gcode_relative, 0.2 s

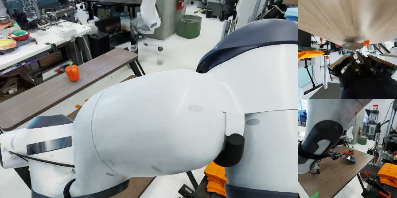R 616 88 91, -14 -90 -40, 98 -18 6, 23. Camera 254 406 586, 50 -60 -62, -77 -64 0

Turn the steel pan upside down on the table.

G91 G1 X1.3 Y8.2 Z-22.1 A4.0 B-0.7 C0.3 S0.0
